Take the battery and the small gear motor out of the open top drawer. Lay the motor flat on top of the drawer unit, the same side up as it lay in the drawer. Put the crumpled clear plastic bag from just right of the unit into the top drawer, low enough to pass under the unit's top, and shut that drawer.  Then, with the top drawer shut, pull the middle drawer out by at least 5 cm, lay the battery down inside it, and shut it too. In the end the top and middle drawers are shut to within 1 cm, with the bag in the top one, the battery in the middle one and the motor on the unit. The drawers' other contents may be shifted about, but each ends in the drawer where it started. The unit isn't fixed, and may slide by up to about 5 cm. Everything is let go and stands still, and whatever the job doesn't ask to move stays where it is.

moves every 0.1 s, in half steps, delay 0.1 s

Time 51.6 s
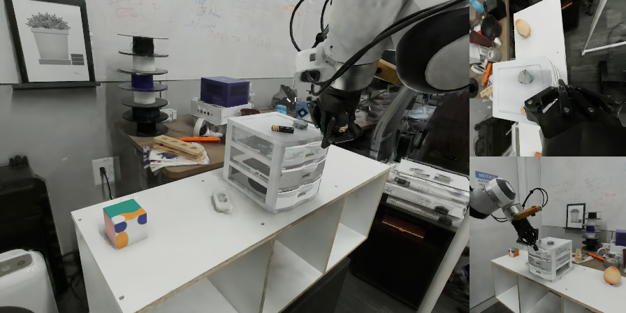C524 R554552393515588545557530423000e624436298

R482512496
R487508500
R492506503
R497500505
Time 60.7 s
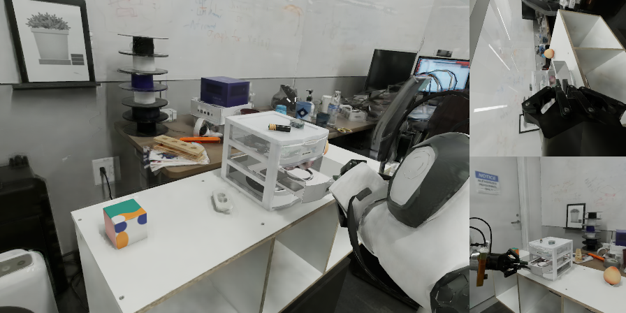C524 R560566379505521598500598479013e607444304

R528500464
R522500471
R522500473
R521500474
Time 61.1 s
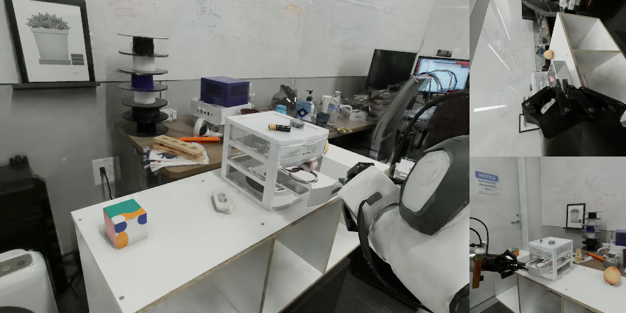C524 R562566377505521598501598479013e608443303

R518500475
R516500481
R513500482
R511500485
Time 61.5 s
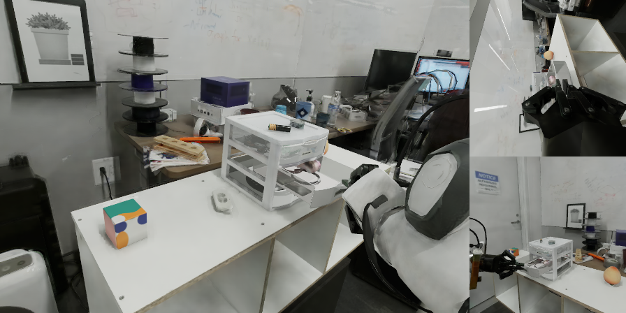C524 R563566376505521598501598479013e608443302

R510500489
R507500490
R507500490
R507500490
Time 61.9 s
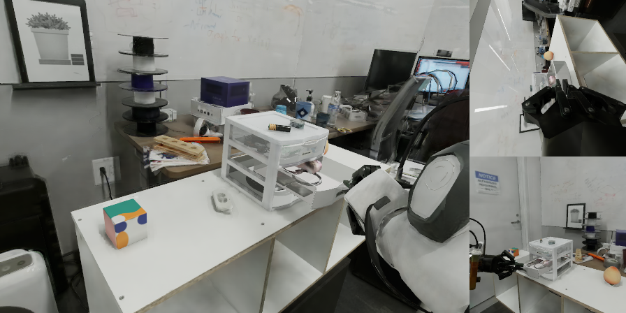C524 R564566375505521598500598479013e608442302

R505500494
hold
R503500497500500500520
R503500497500500500520
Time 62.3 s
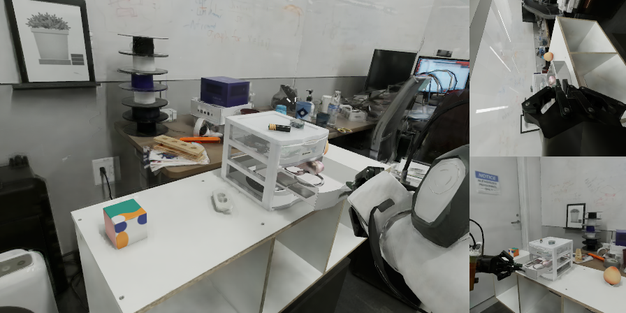C524 R565566374506520598499598480013e608442301

R504486469496500500520
R505474441494500499518
R486432449478500501509
R470392469461498504500
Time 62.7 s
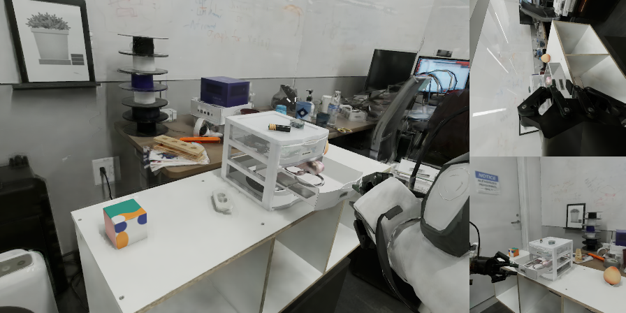C524 R566568368507525597497597475033e610441298

R459358503450496503509
R456336528446496503509
R455344550444494503506
R450364561444492503500
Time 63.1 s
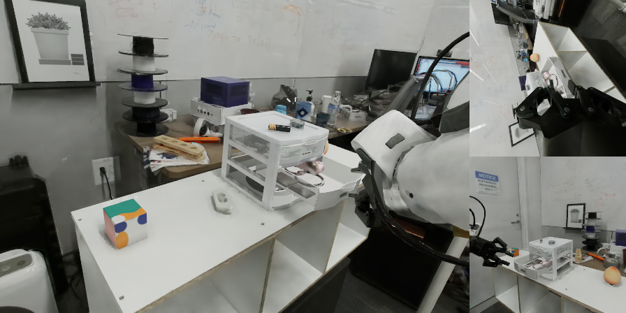C524 R560556364509552585492585448043e625432282

R440394576441492504500
R435422589441492504500
R426444602439490503500
R421460613439490503500
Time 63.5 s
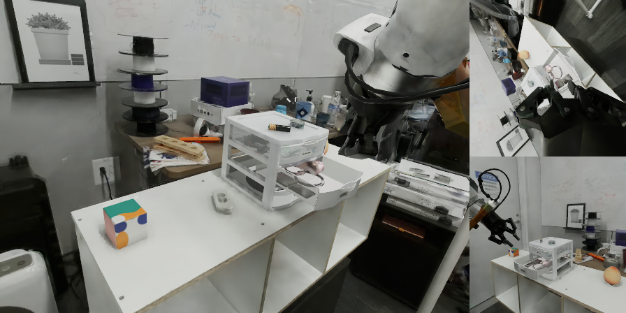C524 R552540370506577563487563424042e633430275

R414472619437488502500
R413478625436490499500
R413480625437490497500
R412478627436490499500
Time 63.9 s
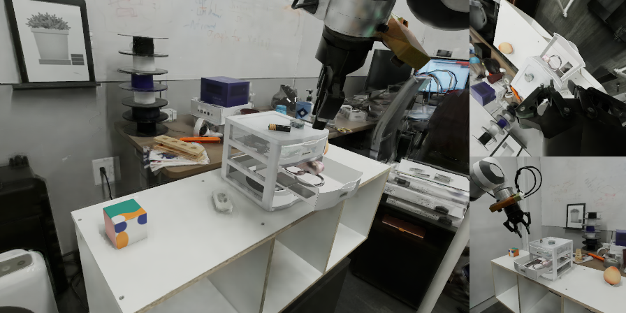C524 R541535382502594534484534407042e626433288

R423490619443490500500
R433504610449490501500
R453516593467490500500
R466520577481490498500
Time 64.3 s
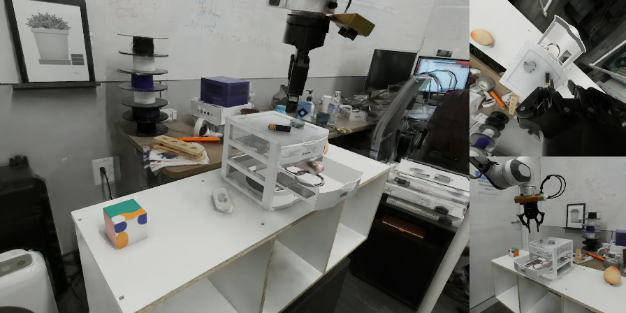C524 R530534393499600506483506402042e615441306

R483510556492490498500
R497496540496490498500
R506486529499490497500
R512482526499490497500
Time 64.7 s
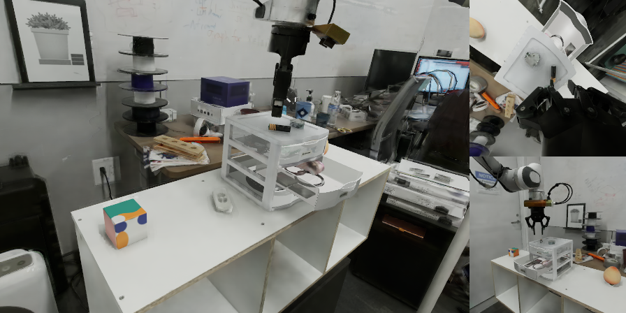C524 R525538399499600500484500401042e610448314

R513482524499490497500
R516486523500490496500
R514490522499492497500
R513496519
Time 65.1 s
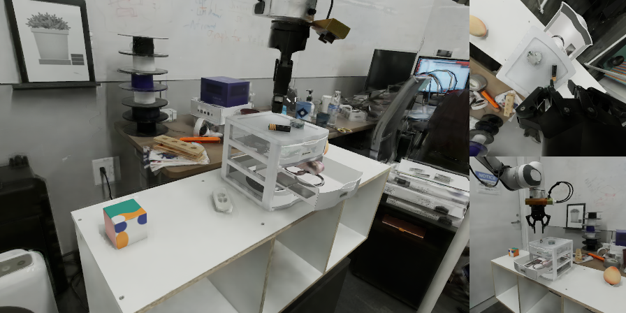C524 R526536399499600500486500401042e610449315

R508502515
R506502507
hold
hold
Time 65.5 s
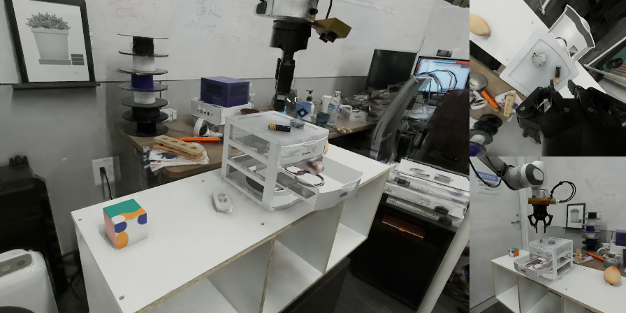C524 R527536402500600499488499401042e610450316

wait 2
R504520500503506499490
R509542504503510499490
R509558504503510499493
R505566504503510499500
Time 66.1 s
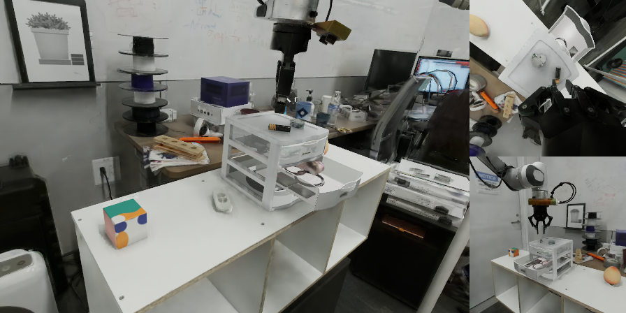C524 R528538402500600498487498401031e609450317

R500560504504508500500
R497550503505508503500
R496532505507506503500
R498518504508506502500
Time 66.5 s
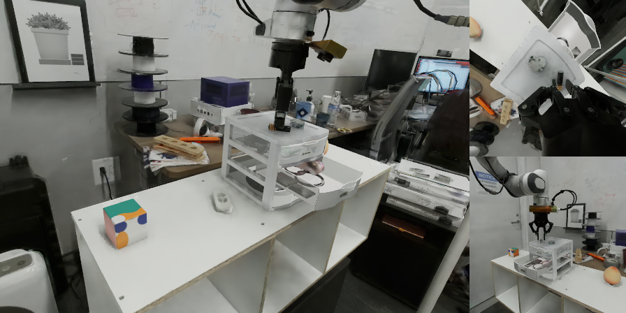C524 R528546402501600497486497401032e609452318

R498508504506506501500
R498504504506506501500
R498504504506506501500
R498504504506506501500
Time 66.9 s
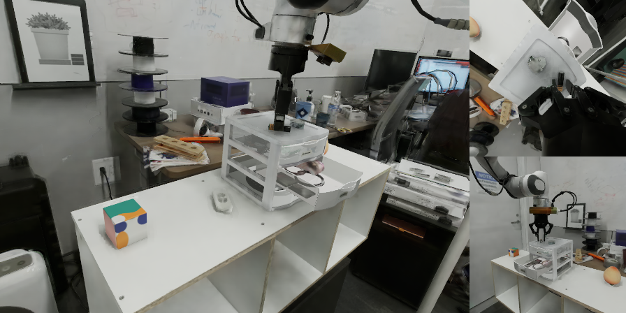C524 R528547402501600497486497401032e608452319

R499506502505506503468
R501504498504504502468
R503502497502502501472
R506498496500502500481
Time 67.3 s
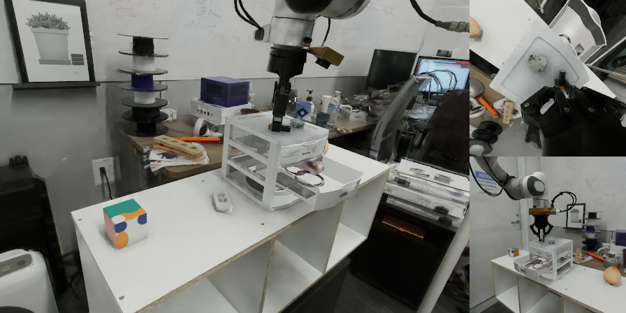C524 R528548403500600500484500401016e608452318

R504482495500500500486
R503468497500500500486
R503448495500500500486
R506434492
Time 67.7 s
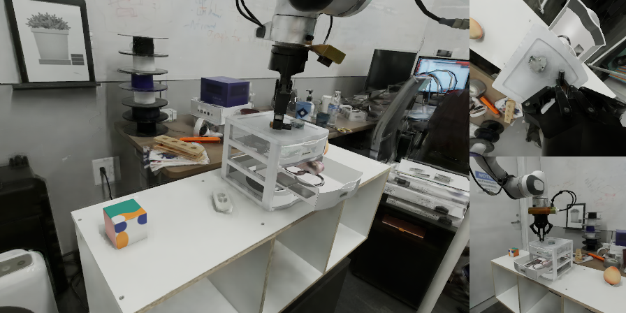C524 R528546403500600501483501401014e609451317

R507446490
R507464490
R504482491495500497490
R502496492495500497490
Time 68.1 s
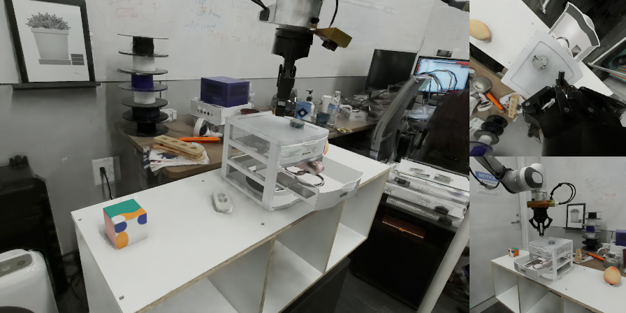C524 R528539403499600503483502401014e610449315

R502500492493500497490
R500498496
R496496498
R492496503
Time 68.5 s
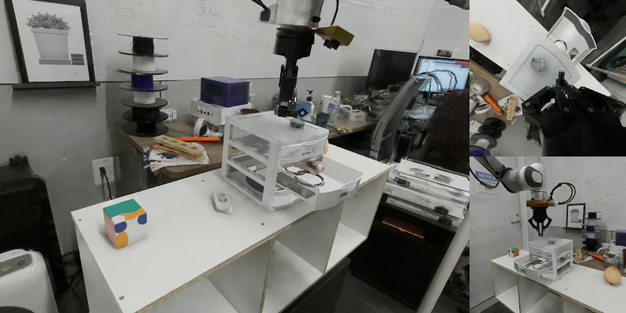C524 R530539401501600501483501401014e610449315

R490500502
R490502502
R493504501
R495504502
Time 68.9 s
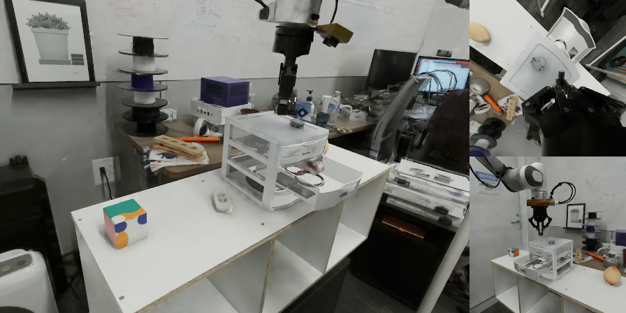C524 R529538402501600500483500401014e610449315

hold
hold
hold
hold
